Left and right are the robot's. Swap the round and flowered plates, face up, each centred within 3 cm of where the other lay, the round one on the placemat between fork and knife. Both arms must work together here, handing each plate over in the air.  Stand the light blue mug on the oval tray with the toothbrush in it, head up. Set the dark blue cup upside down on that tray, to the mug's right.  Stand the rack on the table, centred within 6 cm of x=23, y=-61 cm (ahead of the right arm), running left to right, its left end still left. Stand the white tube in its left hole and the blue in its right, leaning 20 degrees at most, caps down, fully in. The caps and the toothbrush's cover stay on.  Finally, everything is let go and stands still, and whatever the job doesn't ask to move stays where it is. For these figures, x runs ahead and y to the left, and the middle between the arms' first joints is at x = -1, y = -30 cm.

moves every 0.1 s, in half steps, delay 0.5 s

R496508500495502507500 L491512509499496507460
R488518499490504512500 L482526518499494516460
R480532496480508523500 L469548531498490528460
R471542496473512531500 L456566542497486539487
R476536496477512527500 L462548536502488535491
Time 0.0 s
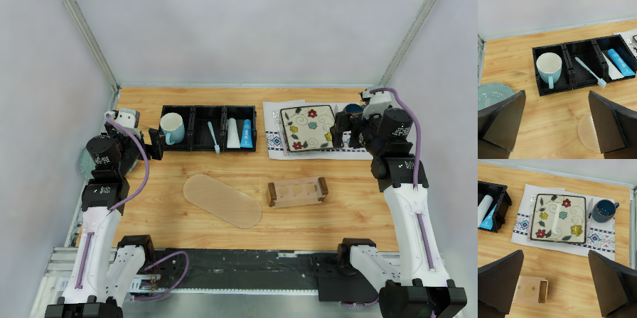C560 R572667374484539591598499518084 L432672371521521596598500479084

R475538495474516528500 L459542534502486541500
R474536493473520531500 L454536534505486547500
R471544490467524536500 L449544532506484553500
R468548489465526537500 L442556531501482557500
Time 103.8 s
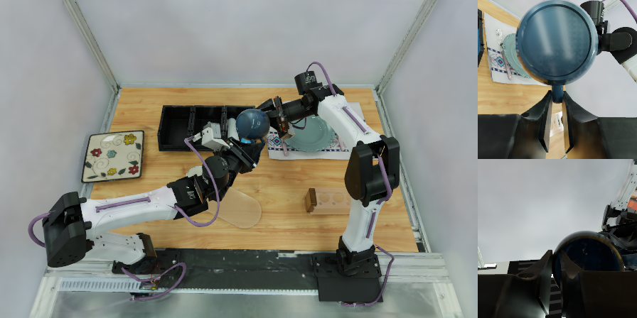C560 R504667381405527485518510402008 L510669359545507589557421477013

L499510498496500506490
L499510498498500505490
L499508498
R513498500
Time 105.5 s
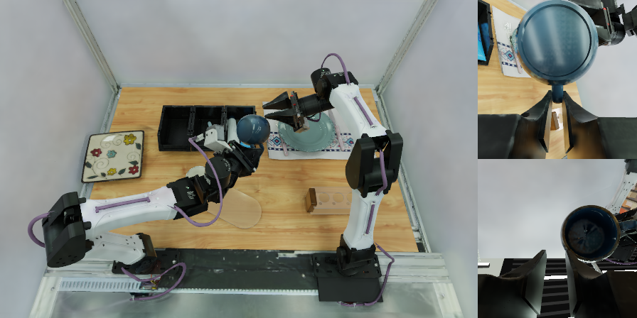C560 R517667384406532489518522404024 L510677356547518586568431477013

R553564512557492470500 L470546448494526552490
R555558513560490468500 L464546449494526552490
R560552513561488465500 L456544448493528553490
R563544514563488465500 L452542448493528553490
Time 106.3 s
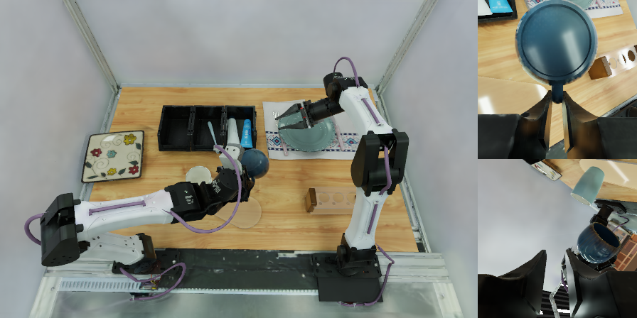C560 R529686388416555502533553422024 L503697341549552569587468462013

R556528515544488467500 L455546467495520536490
R560524513543488465500 L462564477498514528490
R563522516545486464500 L467584483498510523490
R555516513539488470500 L471578487499506521490
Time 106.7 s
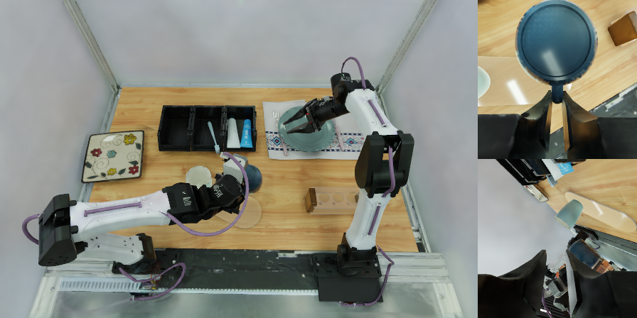C560 R537693391425565511546564439024 L496704334545567559586486451013

R563518516539488465500 L486578494502506513490
R569522517540488463500 L503578501504504504490
R560516513535488467500 L505568502
R571516516536488464500 L504570503
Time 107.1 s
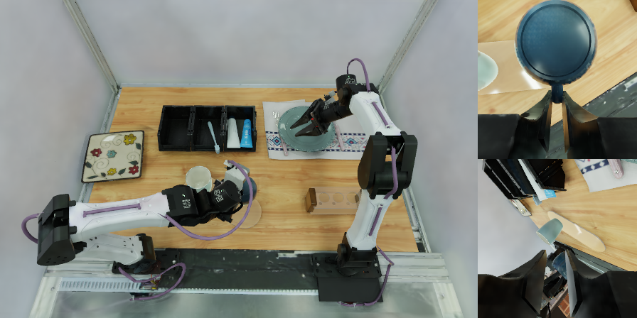C560 R543699393433572519558566453024 L491711329540575553583495445013

R579516521540486458500 L509560505
R591520522541484453500 L510550506
R599522520543482447500 L504546504
R603518523541480444500 L502536504
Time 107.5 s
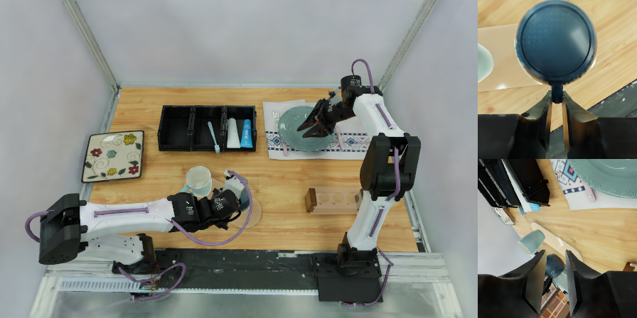C560 R551704395442577525569563465024 L488723328537577551582499443013

R607516523541480442500 L502530504
R610510524537480439500 L499526503
R613508522536480438500 L495522503
R616502519533482437500 L494516501
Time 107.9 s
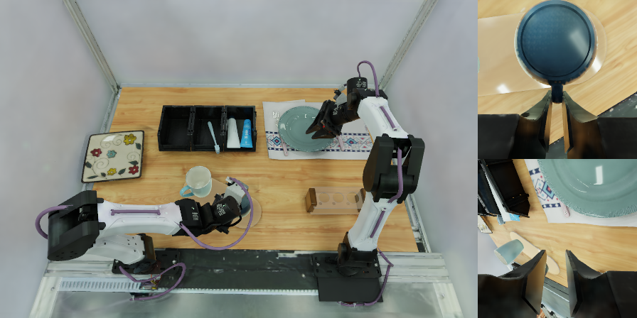C560 R560709397453582532580555477024 L489730328537577551582499443013

R619500515531482436500 L491516500503500505490
R614504518528482439500 L488518499503500505490
R608510520524484441500 L488518499501500506490
R580504518520488454500 L488516499502500508490
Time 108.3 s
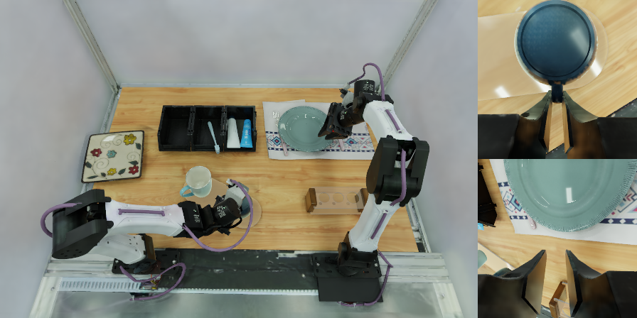C560 R573714399469586540592538492024 L490732328539576552582497443013

R560514517516492465500 L488514499502500508490
R544518521514496475500 L486514498499498507490
R537526520513498480500 L486512498499498507490
R533526517510500484500 L486512498498498505490
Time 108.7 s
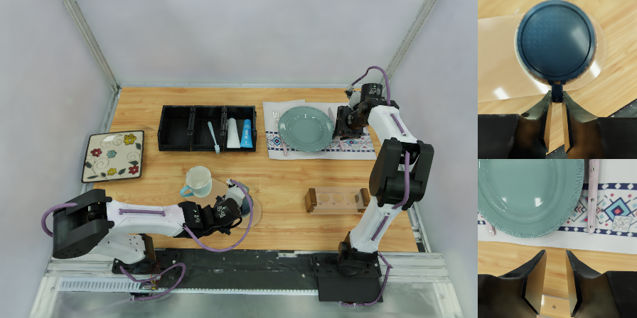C560 R586718400485588546599515503024 L491732329540575552582497442013

R529526517509500487500 L486512498498498505490
R527528514505500488500 L486510498496498506490
R523532511502502490500 L487510495496498506490
R522532509502502490500 L487510495496500506490
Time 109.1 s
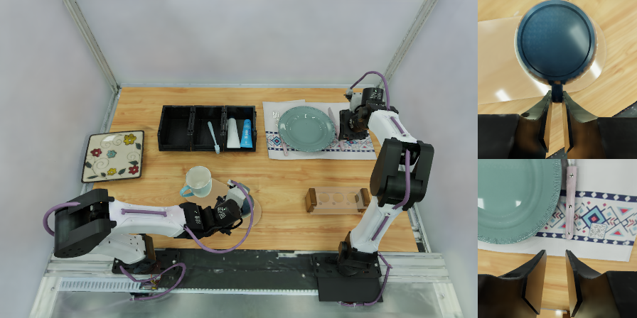C560 R591722401492587549600505508024 L491732329540575553582498442013

R523530506502502490500 L487510495496500506490
R521530505502502490500 L487510495496500506490
R521526505501502493500 L488510495496500506490
R520520504501502493500 L488510493496500506490
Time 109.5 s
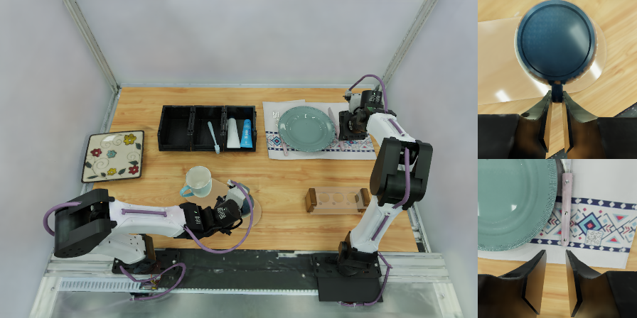C560 R591724403493585552600503509024 L491732329540574554582498442013

R519516502501502493500 L488510495496500506490
R518512500501502493500 L491508495
R518512500501502493500 L491508495
R520510499501502493500 L490508494
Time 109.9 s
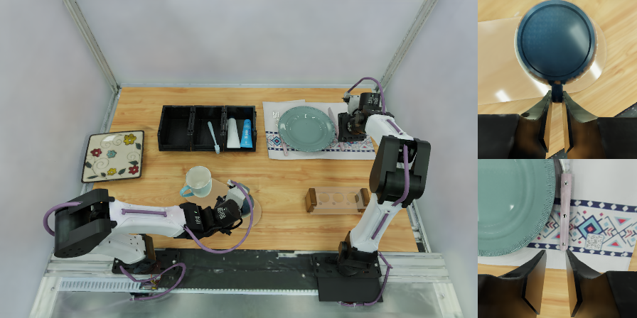C560 R592727404494585552600502509024 L491732329540574554582498442013

R517510498501502493500 L491508495
R513506500499502494500 L491508495
R507504501 L491508495
L491508495
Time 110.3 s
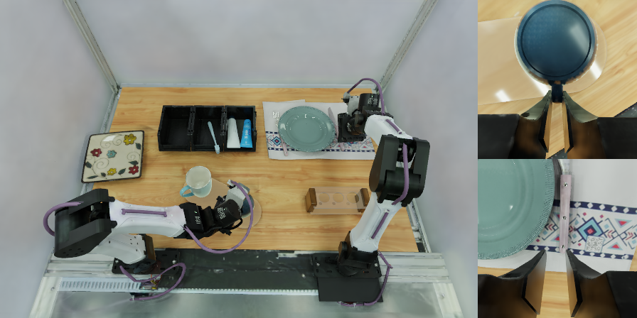C560 R592728404494585552600502509024 L491732329540574554582498442013

L491508495
R499494503 L491508495
R497494504 L491508495
R497494504 L491508495
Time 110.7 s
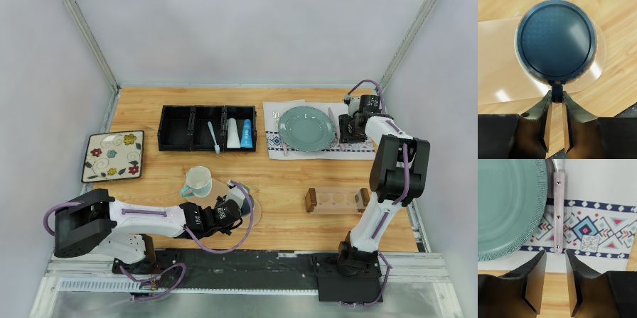C560 R594729404497585552600499508024 L491732329540574554582498442013

R497494504 L491508495
R497494504 L491508495
R499494503 L491508495
R499496503 L493508495
R499496503 L491508495
R499496503 L491508495
R499496503 L491506495
R498496501 L491508495
L491508495
L491508495
L491508495
R499510503 L493508495498500505523
